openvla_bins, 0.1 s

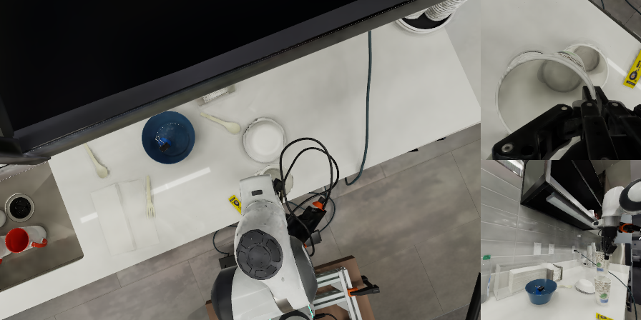R 70 90 756, 12 -15 98, -51 84 19, 6. Camera 1013, 0 -4 -100

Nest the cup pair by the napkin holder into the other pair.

126 129 128 128 128 128 18
